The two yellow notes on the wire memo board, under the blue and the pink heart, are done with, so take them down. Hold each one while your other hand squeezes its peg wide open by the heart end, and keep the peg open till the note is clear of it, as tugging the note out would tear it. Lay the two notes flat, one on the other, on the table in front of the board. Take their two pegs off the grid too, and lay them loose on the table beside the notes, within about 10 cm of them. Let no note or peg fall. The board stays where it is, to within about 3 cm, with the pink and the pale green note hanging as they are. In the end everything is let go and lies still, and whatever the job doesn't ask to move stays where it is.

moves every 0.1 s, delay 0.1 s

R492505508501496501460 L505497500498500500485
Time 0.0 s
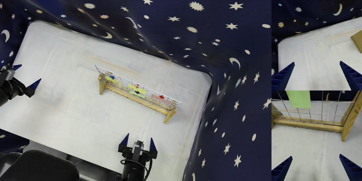C582 R506796243513557581598503482104e486734126 L388766310544559568582504443104e333739206

R484510516502493502460 L511493500497500499485
R472518527504487504460 L520486501495501499491
R464524535505483506461 L525484500493501499500
R460527539504481505473 L531480501493501499500
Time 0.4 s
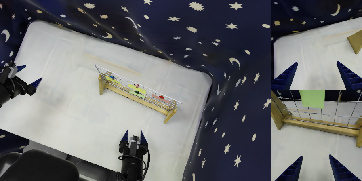C582 R497801251499554584600509495052e495739131 L393763310545563564582499443089e332739214

R459525541504480505488 L534481501492501499500
R457522542503477505500 L538482501493501499500
R458520542502476504500 L540483500493501499500
R460511540500475502500 L543487498493500500500
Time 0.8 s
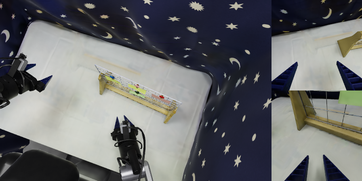C582 R479810268469548582595517526033e517747152 L407756310546569556583490444089e334738236

R463504536498474500500 L545489498494499501500
R473490529496475497500 L546495497497498501500
R482483521494477495500 L545500496499497501500e528490541
R490469512493479492500 L545507492501498501500e528492533
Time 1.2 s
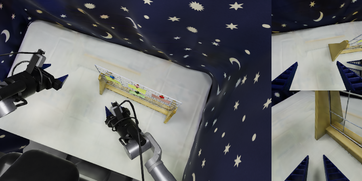C582 R465810281442552563580521556033e537739186 L425753309543573552585486449089e345736257

R498460506491480489500 L542510493504497503500
R504447499490482488500 L542515489505497502500
R511440495490484487500 L541516488507497501500e538508513
R516438490491487486500 L536518488508497501500e533508508
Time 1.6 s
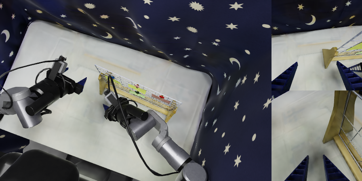C582 R465793281438569537566521573033e546718208 L442757306539570560588491454089e360737266

R518438490492489486500 L533517488510498502500
R520440488493491487500 L530517487510498501500
R522440489493492487500 L529516487511499500500
R525441488494493486500 L528514487512499499500
